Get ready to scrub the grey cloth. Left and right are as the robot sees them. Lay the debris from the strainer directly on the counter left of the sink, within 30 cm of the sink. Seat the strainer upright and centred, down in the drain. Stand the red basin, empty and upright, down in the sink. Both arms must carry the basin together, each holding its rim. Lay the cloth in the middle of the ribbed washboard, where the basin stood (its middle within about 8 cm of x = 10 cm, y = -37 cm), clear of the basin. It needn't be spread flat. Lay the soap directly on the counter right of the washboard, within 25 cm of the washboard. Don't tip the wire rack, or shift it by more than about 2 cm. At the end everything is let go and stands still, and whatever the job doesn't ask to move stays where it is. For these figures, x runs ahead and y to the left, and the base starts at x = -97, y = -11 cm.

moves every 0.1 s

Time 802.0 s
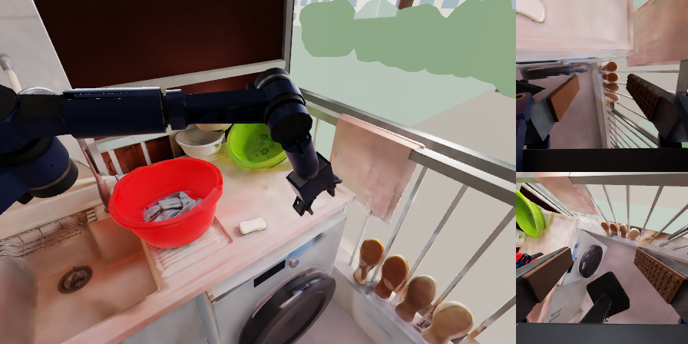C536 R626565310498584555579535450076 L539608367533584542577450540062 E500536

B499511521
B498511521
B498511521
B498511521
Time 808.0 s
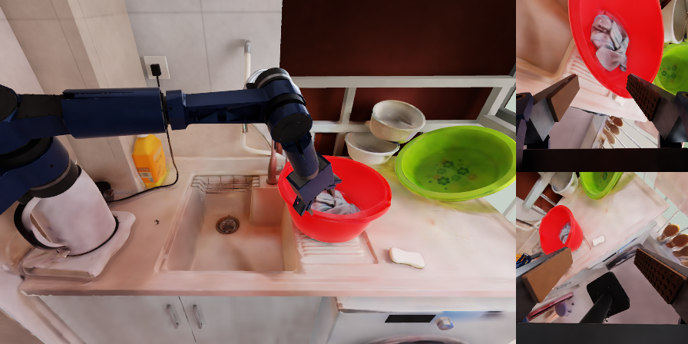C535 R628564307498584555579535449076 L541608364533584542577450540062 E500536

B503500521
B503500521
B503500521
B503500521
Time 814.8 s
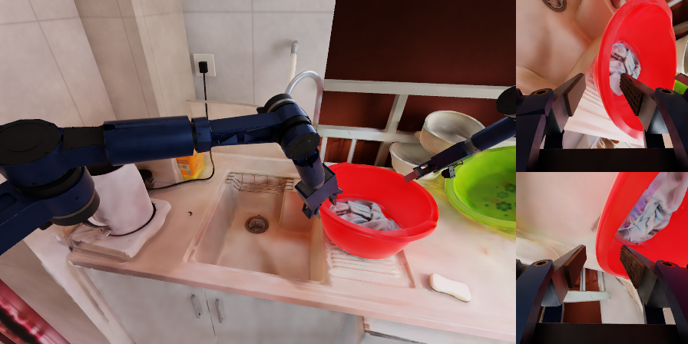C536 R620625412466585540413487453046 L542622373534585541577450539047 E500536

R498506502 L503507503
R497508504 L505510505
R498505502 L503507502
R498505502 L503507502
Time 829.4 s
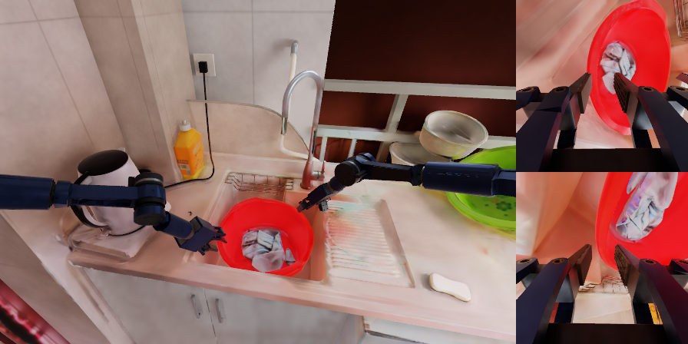C536 R538668422463585537416487447031 L464667380531584544575450544031 E500536

R500486501 L500486501
R500491500 L500491501
R500490501500500500540 L500491501500500500514
R501487501500500500540 L500488500500500500514
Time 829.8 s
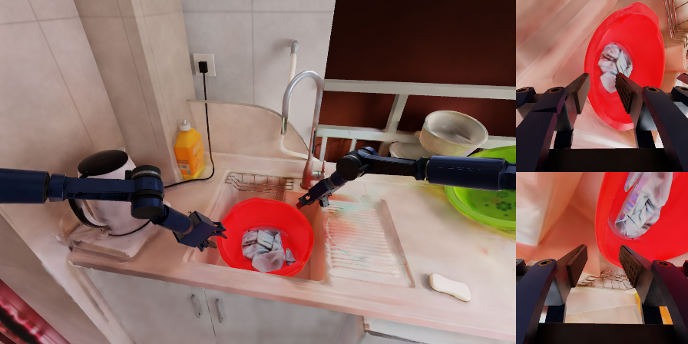C536 R538663422463585537416487447053 L464663380531585543575450544039 E500536

R500486501500501500530 L500486501500500500509
R500486500500500500512 L500486501
R500486500 L500485501
R500486501 L500486500
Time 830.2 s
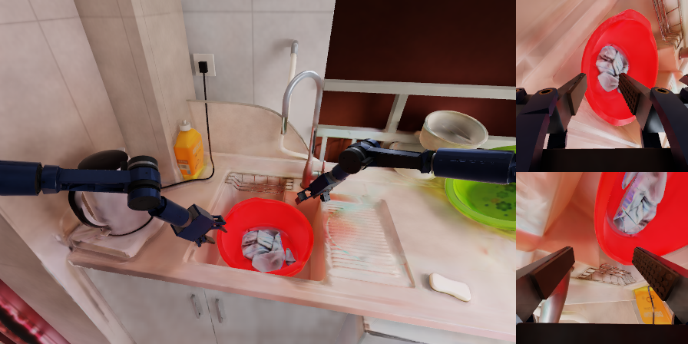C536 R538657422463585537416487447073 L464657380531585543575450544043 E500536

R500486501 L500486500
R500486501 L500486501
R500491500 L500491501
R500496500 L500497501
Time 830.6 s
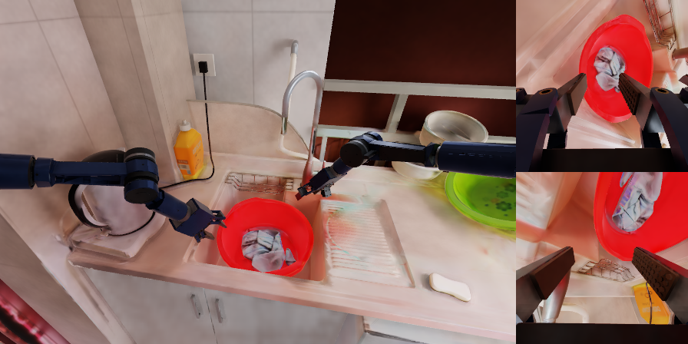C536 R537653422463585537416487447073 L464652380531585543575450544043 E500536

hold
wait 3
B500501506
B499501512
B499502516
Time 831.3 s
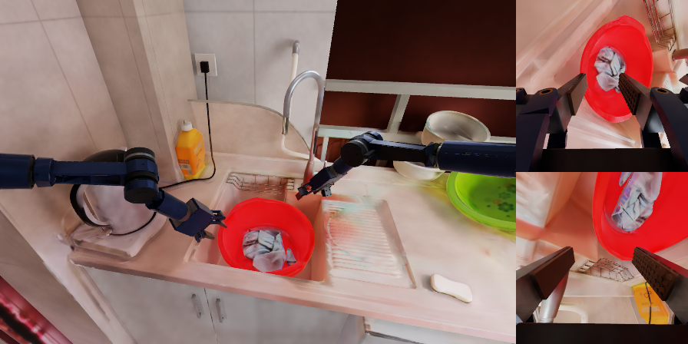C536 R537652422463585537417487446073 L464652380531585544574450544043 E500536

B499502519
B498502520
B498502520
B498502520
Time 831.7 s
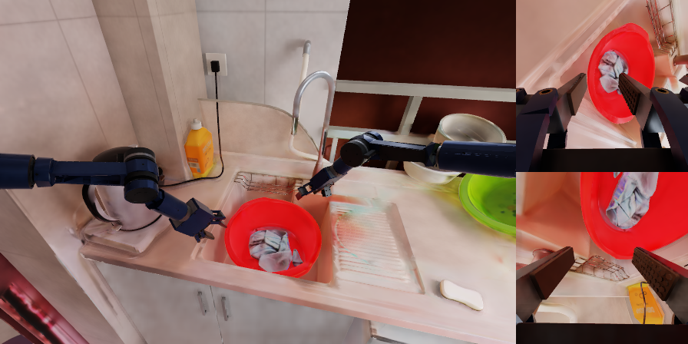C535 R538649425463585537416487447073 L465649383531585543575450544043 E500536

B498502520
B498502520
B498502520
B498502521
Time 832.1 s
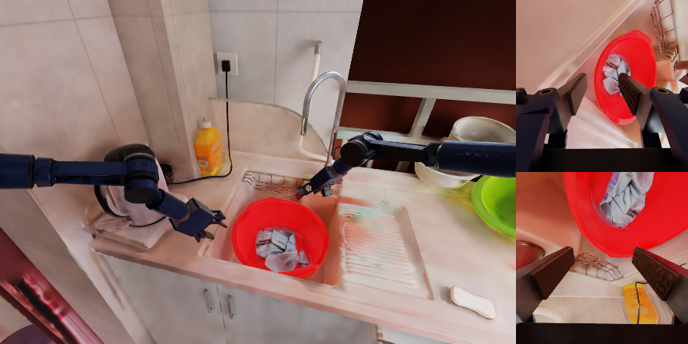C535 R537649425463585537417487446073 L464649382531585544574450544043 E500536

B498502521
B498503521
B498503520
B498503520
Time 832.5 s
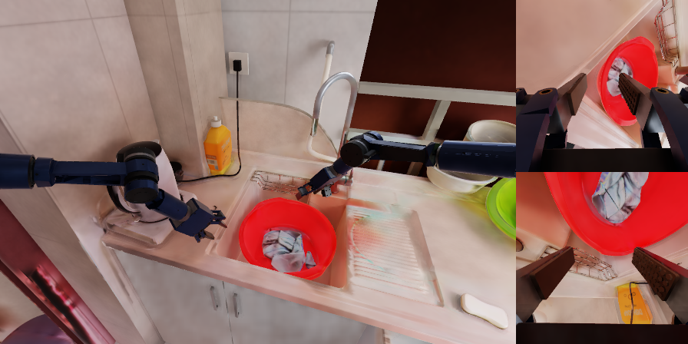C535 R537649425463585537417487446073 L464649382531585544574450544043 E500536

B498502520
B498502520
B498502521
B498502521
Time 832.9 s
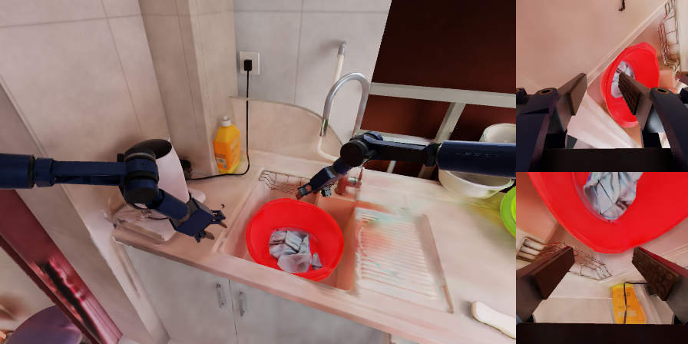C535 R540650423463585537416487447073 L467649381531585543575450544043 E500536

B498502521
B498502520
B498502520
B498502520
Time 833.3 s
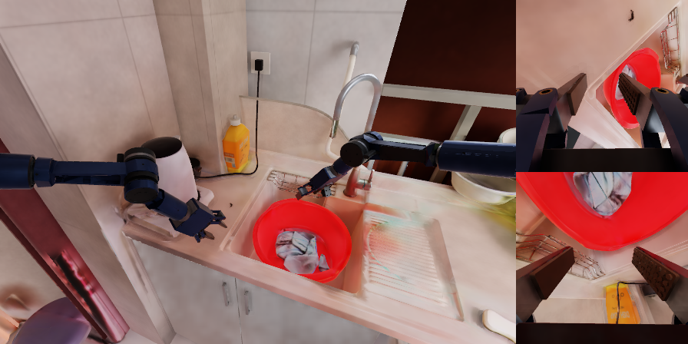C535 R541650423464585538416487447073 L467649381531585543575450543043 E500536

B499502515
B499502510
B499502505
hold
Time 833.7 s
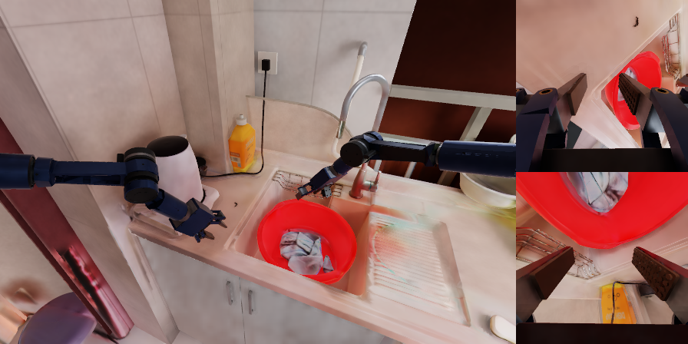C535 R541650423464585538416487447073 L467649381531585543575450543043 E500536

hold
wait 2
R502508498500500499500
R507526491500500496500
R512547482500500494500
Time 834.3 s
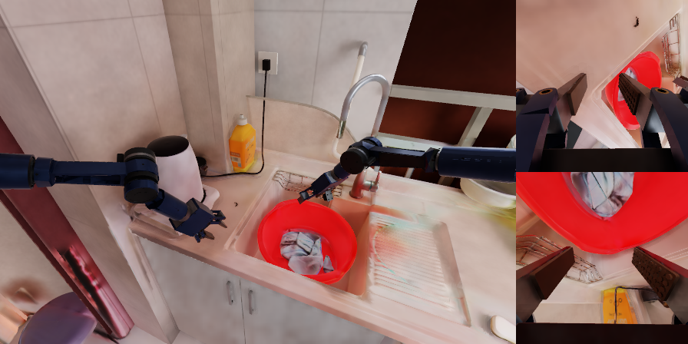C535 R544657421468586538415491448073 L467649381531585543575450543043 E500536

R514562473500498493500
R512568464499497493500
R508566459499497494500
R503556459499496496500
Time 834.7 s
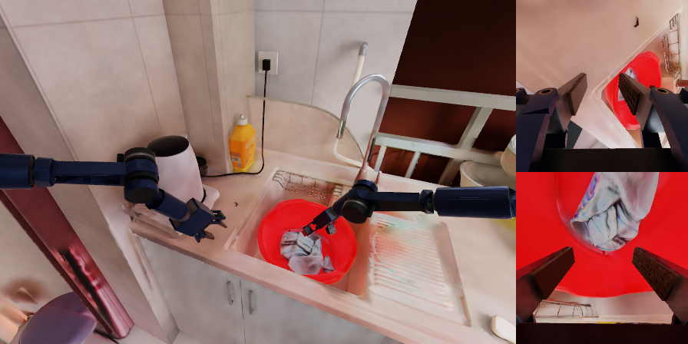C535 R548684406474589537417499444073 L467649381531585543575450543043 E500536

R500544463499496498500
R499526476500497499500
R500510490
R500502498
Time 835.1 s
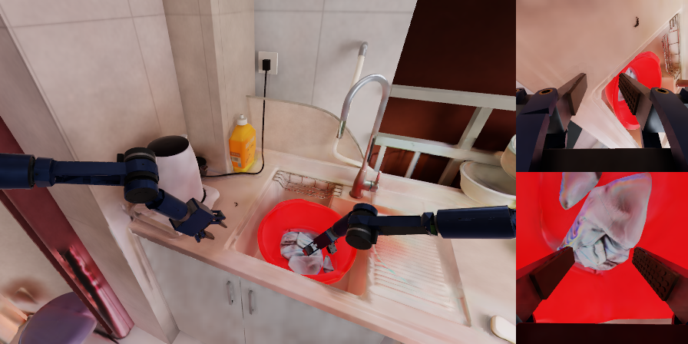C535 R548693398475590536419500441073 L467649381531585543575450543043 E500536

hold
hold
hold
R499506502500500500489
R497511504499500500489
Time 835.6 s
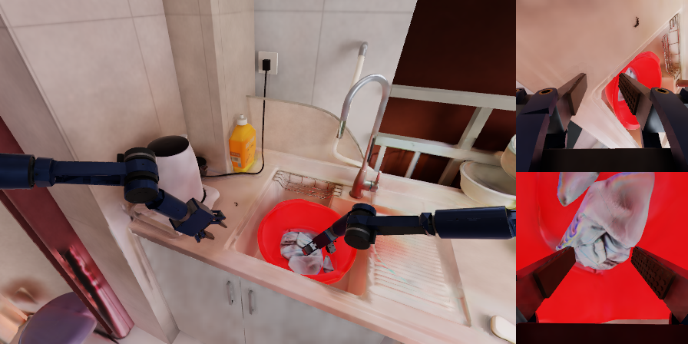C535 R548695399474590536419500441067 L467649381531585543575450543043 E500536

R497507502499500500492
R496507503
R496511505
R497507502
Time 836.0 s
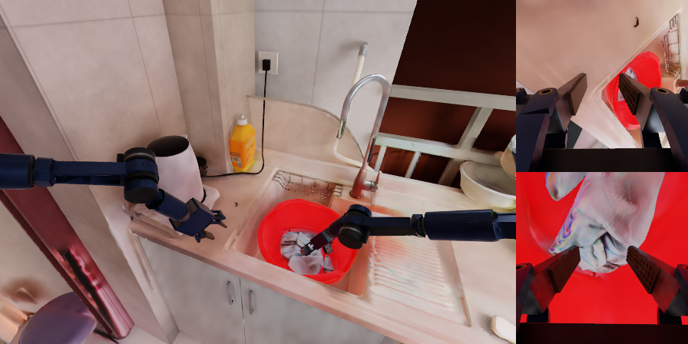C535 R546698400474590535419500441061 L467649381531585543575450543043 E500536

R498505501
R498508502
R497509503
R497508503
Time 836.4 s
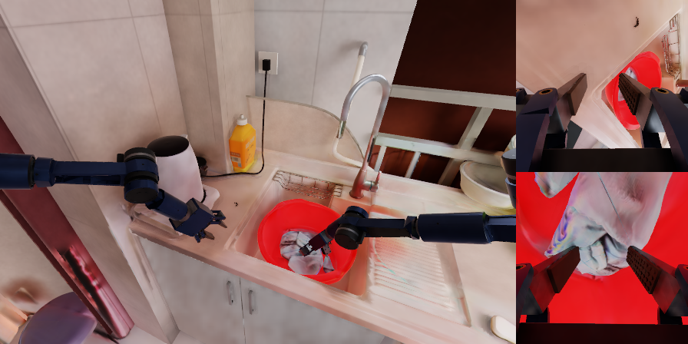C535 R545701402474590535419500441062 L467649381531585543575450543043 E500536

R497508502
R497509502
R498504500500501500486
R500498497500501500486
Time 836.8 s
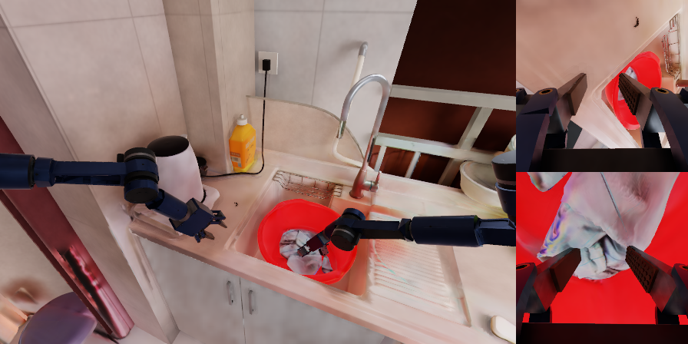C535 R544703402474590536419500442054 L467649381531585543575450543043 E500536

R502496498500500500475
R501497499500500500485
R501498499500500500477
R501499499500500500486
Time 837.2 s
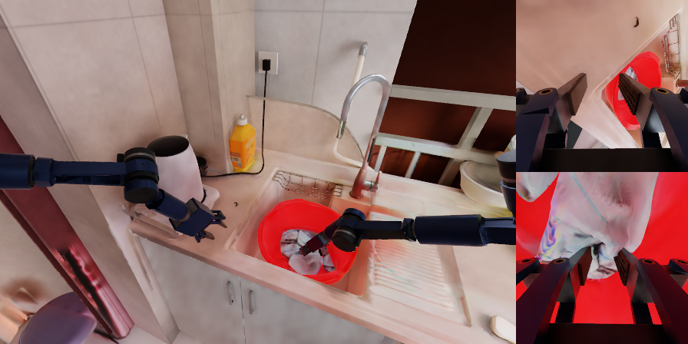C535 R543702401473590536419499441030 L467649381531585543575450543043 E500536

R501499500500500500471
R501499500500500500471
R501500500500500500472
hold
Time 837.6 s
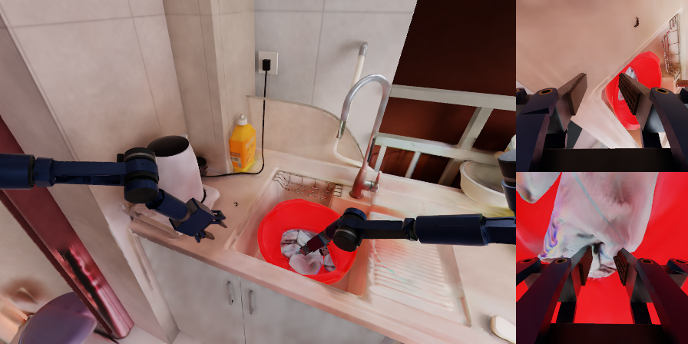C535 R544701401474590536419499441029 L467649381531585543575450543043 E500536

R500495500
R500490500
R501487501
R500487500500500500480
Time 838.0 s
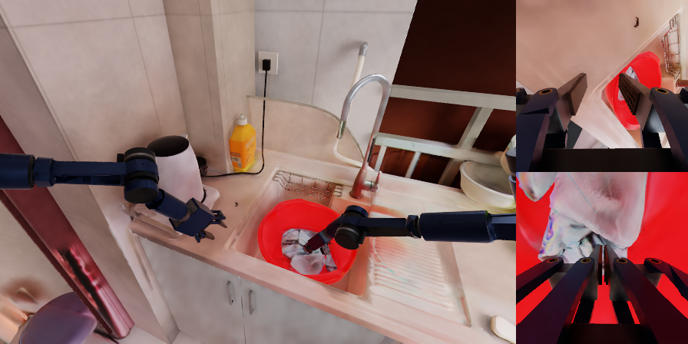C535 R544698400474590535419499442001 L467649381531585543575450543043 E500536

R500492500
R500492501
R500488501
R500491501
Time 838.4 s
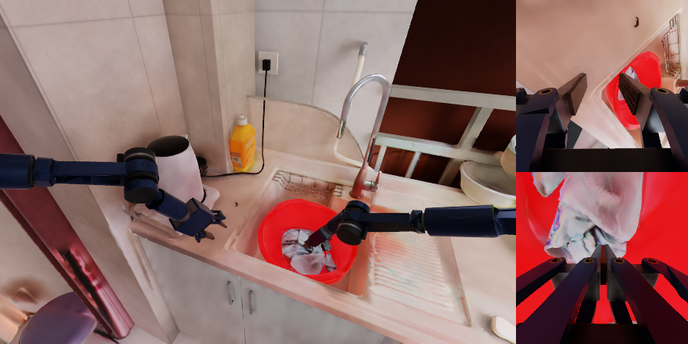C535 R544694401474590535419499442000 L467649381531585543575450543043 E500536

R500497500
hold
hold
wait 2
R501505501500500500540
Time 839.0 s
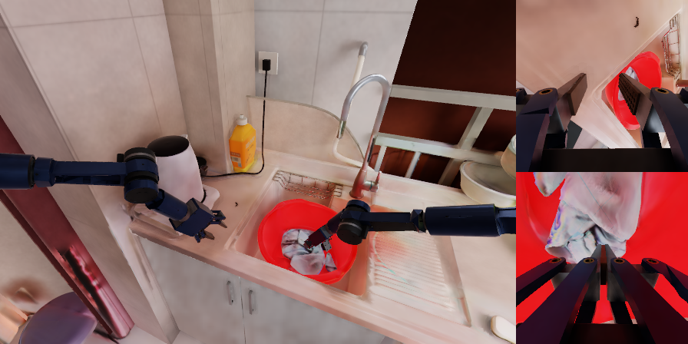C535 R545694401474590535419500442004 L467649381531585543575450543043 E500536

R502509501500500500540
R501510501500499500540
R502511500500499500534
R502511500500500500520
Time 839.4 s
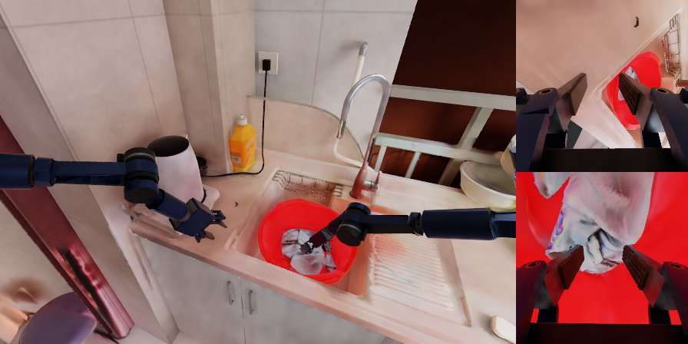C535 R546698402474590536419500441056 L467649381531585543575450543043 E500536

R502511500500500500510
R501510501
R501510501
R499509501
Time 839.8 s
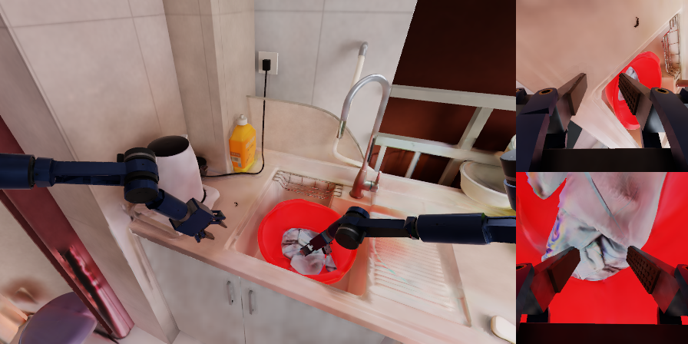C535 R547702403474590536419500441061 L467649381531585543575450543043 E500536

R499508501
R498507502
R498506502
R498506501
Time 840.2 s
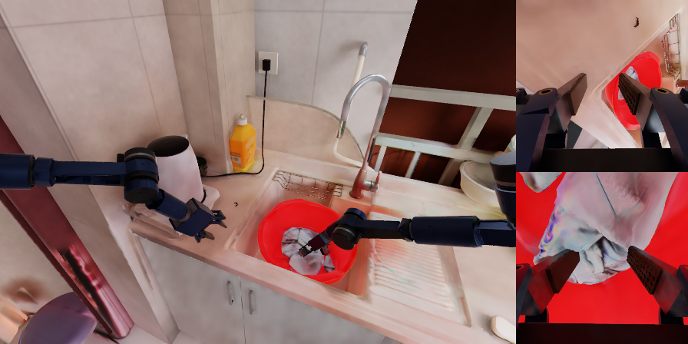C535 R546704404474590536419500441062 L467649381531585543575450543043 E500536

R498507501
R499502500500500500485
R501498498500500500485
R502497498499500500474
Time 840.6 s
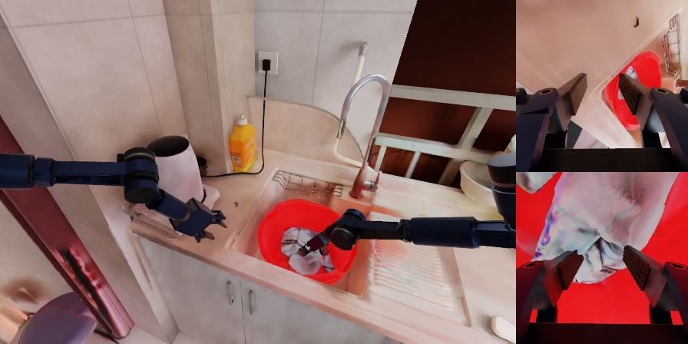C535 R544704404473589536419499441050 L467649381531585543575450543043 E500536

R502497499499500499481
R501498499500500499474
R502499499500500500482
R502500499500499500468
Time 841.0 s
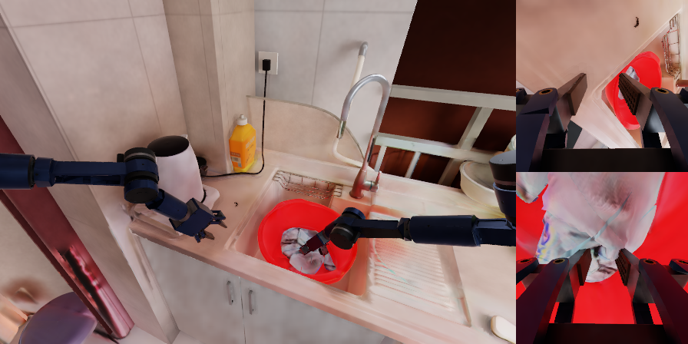C535 R544703403474590535419500441031 L467649381531585543575450543043 E500536

R502501498500500500470
R501500499500500500470
R501501499500500500470
R501496499
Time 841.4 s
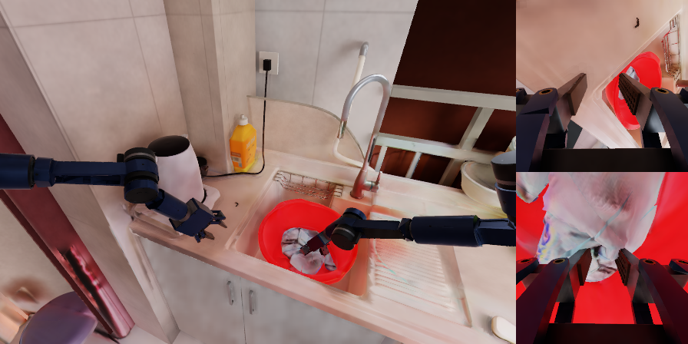C535 R545703403473590536420500441031 L467649381531585543575450543043 E500536

R501490499
R501487501
R500486501500500500474
R500492500500500500483
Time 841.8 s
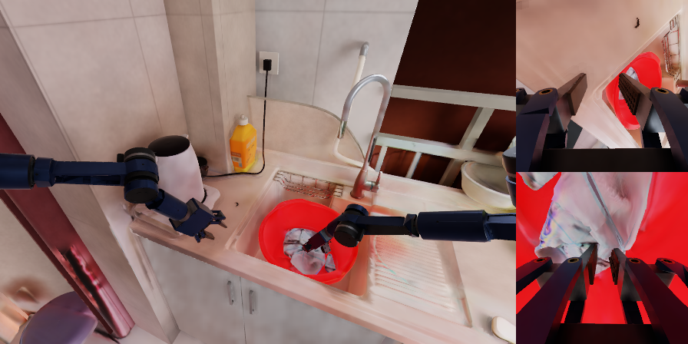C535 R545699402474590535419500441016 L467649381531585543575450543043 E500536

R501492501500500500485
R501488501500500500486
R500492501500500500486
R500498500500500500486
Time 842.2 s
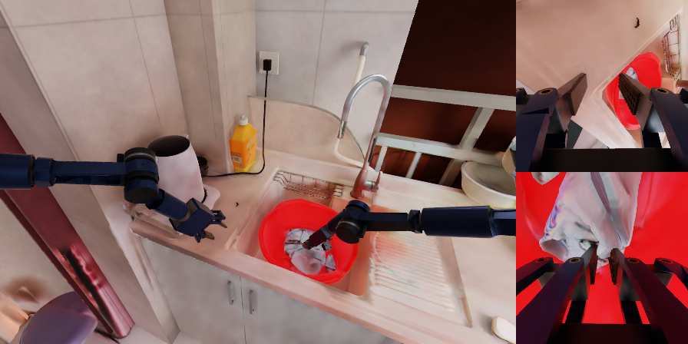C535 R545696402474590535419500441014 L467649381531585543575450543043 E500536

hold
hold
hold
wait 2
R500491504
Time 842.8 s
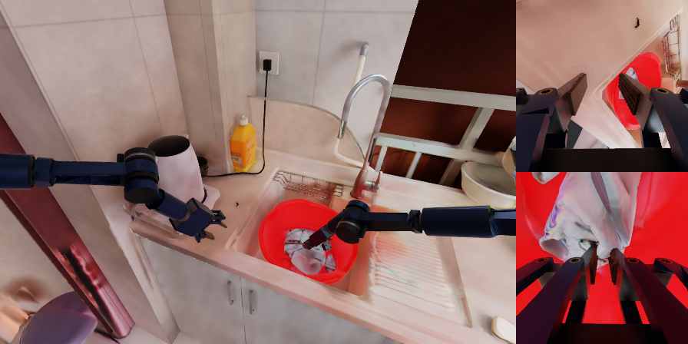C535 R545695402474590535419500441014 L467649381531585543575450543043 E500536

R500466512500502500490
R500435518500503499490
R500410519500502499488
R501394512499502499489
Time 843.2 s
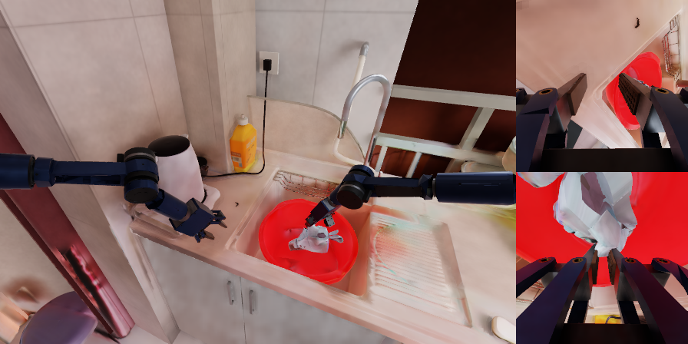C535 R546666407477591534417499444011 L467649381531585543575450543043 E500536

R502388500499502499490
R502394488499500500490
R504408480499499499491
R504430480
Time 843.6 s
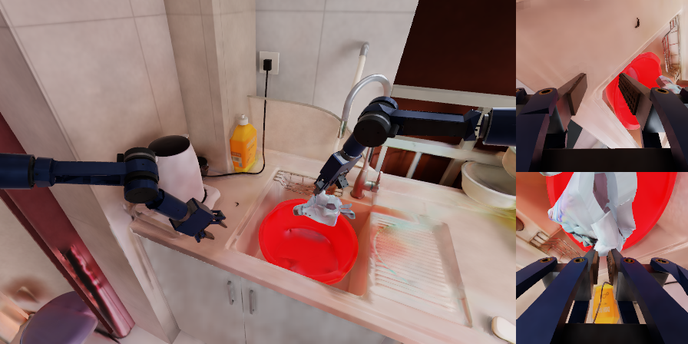C535 R547625400479593531417499444010 L467649381531585543575450543043 E500536

R503459487500499500491
R502484495
R500496500
hold
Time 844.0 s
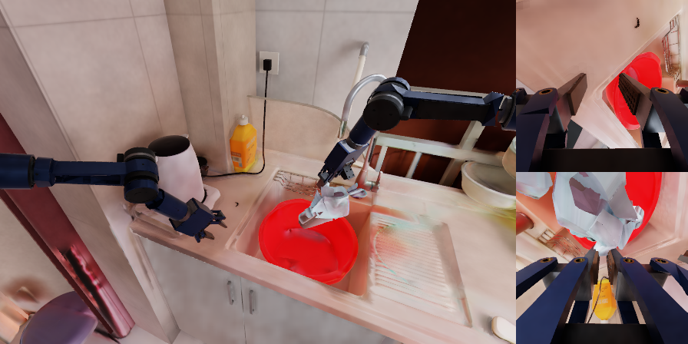C535 R548618398478593531417499444009 L467649381531585543575450543043 E500536

hold
hold
hold
R506500499500501499492
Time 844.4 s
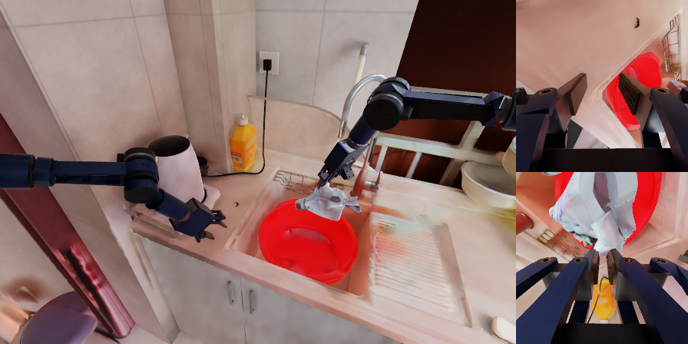C535 R548618398478593531417499444009 L467649381531585543575450543043 E500536

R524500498499502499492
R545499496499503499492
R564499492498504499492
R576499485497505499492
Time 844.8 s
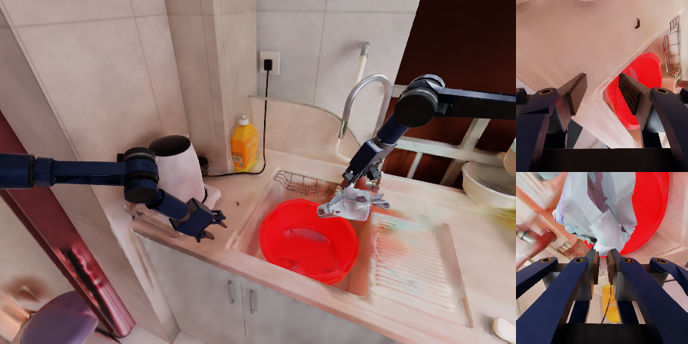C535 R569617395481594529415500447009 L467649381531585543575450543043 E500536

R582499478498507498492
R582499472498507498492
R576500467497506499492
R566501465497506499492
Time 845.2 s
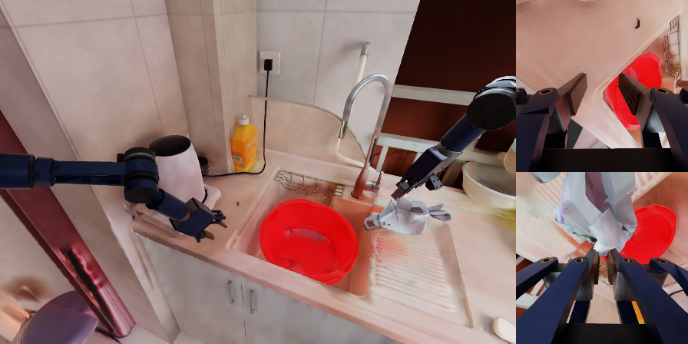C535 R602617381486595527411500455009 L467649381531585543575450543043 E500536

R553501467498505499492
R539500473498504500492
R523500484499503500492
R508500494
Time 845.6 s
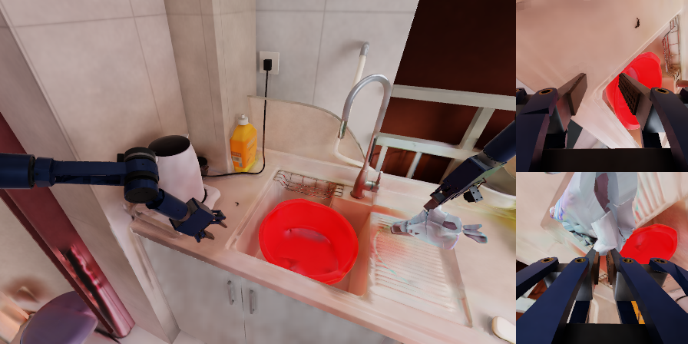C535 R616617372488596525409499459008 L468649381531585543575450543043 E500536

R502500499
hold
hold
hold
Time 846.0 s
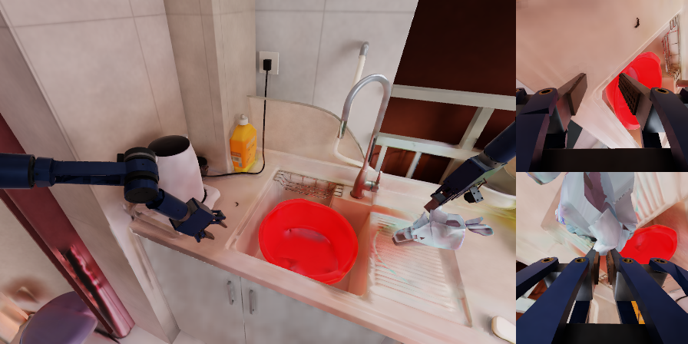C535 R616617371488596525409499459008 L467649381531585543575450543043 E500536

hold
R501516502
R501551504
R501576499
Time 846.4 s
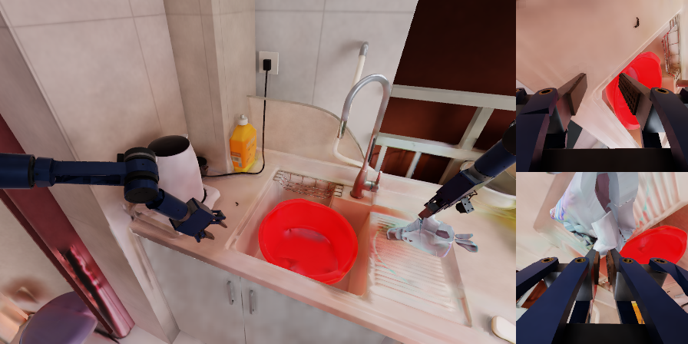C535 R616631373488596526409500459008 L467649381531585543575450543043 E500536

R500563492
R500529492
R501507497
R500500500
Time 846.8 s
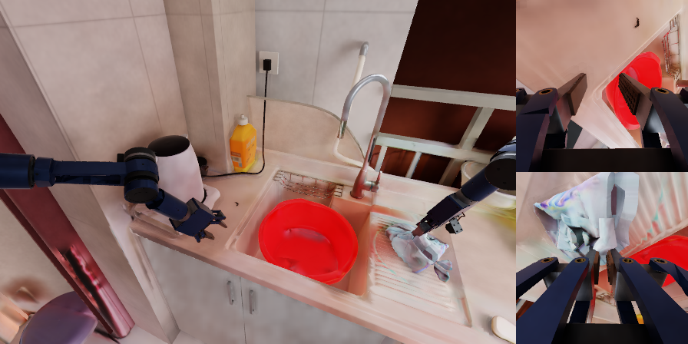C535 R616643371489596525409500459008 L467649381531585543575450543043 E500536

hold
hold
R500506500
R500511501
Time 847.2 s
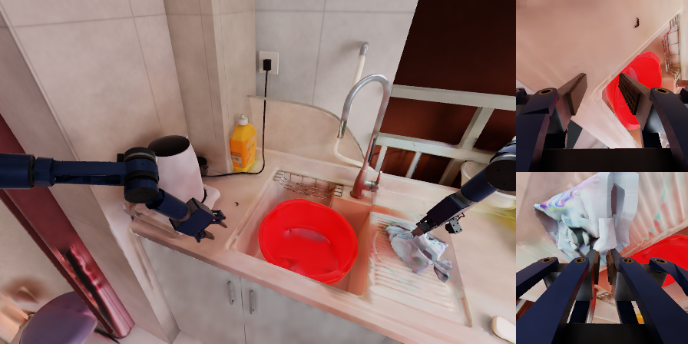C535 R616643371489596525409500460008 L467649381531585543575450543043 E500536

R500513501
R500513501
R500508500
R499507500
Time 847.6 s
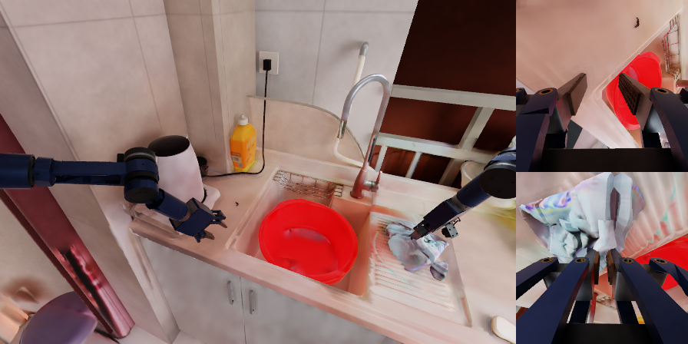C535 R616648372489596525409500459008 L467649381531585543575450543043 E500536

R499509501
R500508500
R500504499500500500540
R500501500500500500540
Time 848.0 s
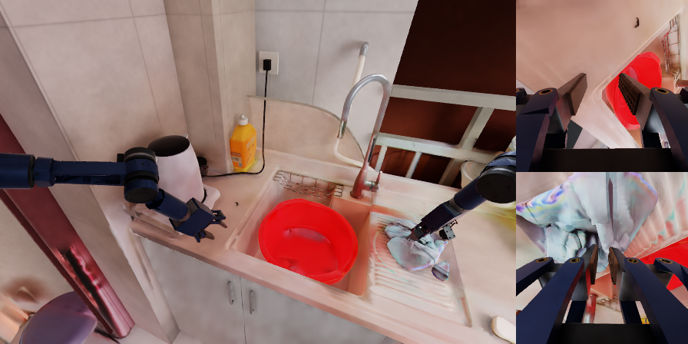C535 R616651373488596526409500459014 L467649381531585543575450543043 E500536

R500500500500500500540
R500500500500500500526
R500500500500500500512
R499500500500500500505
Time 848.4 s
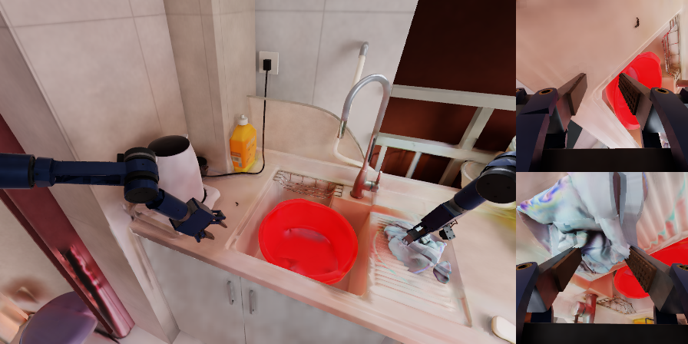C535 R616651373488596526409500459058 L467649381531585543575450543043 E500536

hold
hold
hold
R501495498
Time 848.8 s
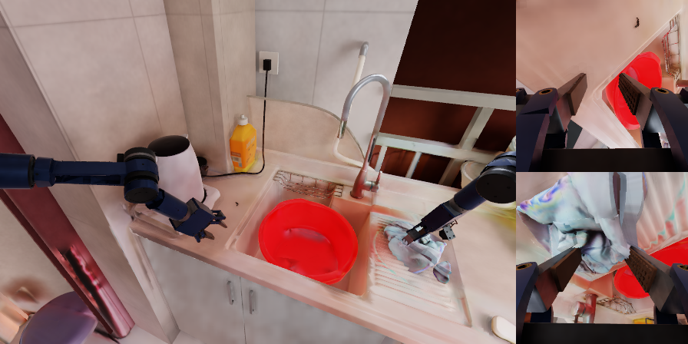C535 R616651372488596525409500459058 L467649381531585543575450543043 E500536

R501491497
R501489498
R501489498
R501490498
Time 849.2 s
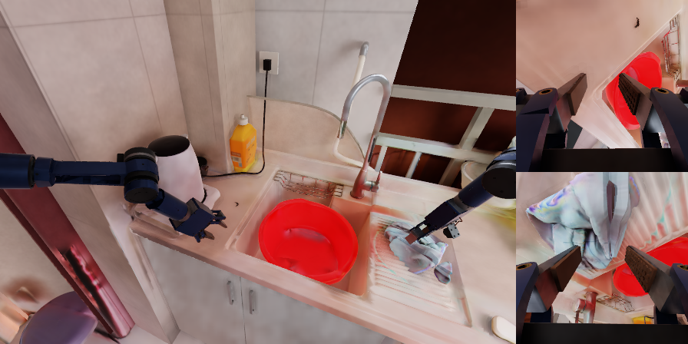C535 R616647371488596525408500460058 L467649381531585543575450543043 E500536

R501490497
R501489497
R502489498
R501494499
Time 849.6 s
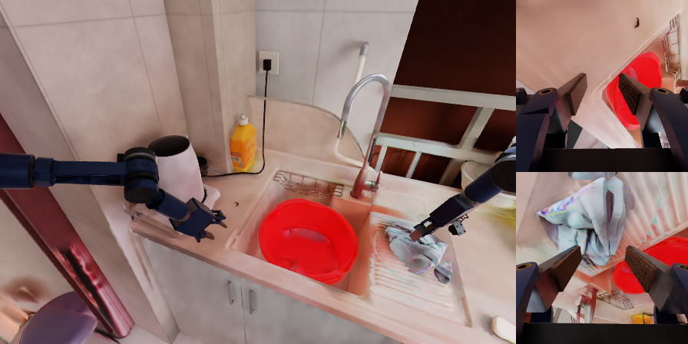C535 R617643370488596525409500460058 L467649381531585543575450543043 E500536

hold
hold
hold
R502493498
R506476490
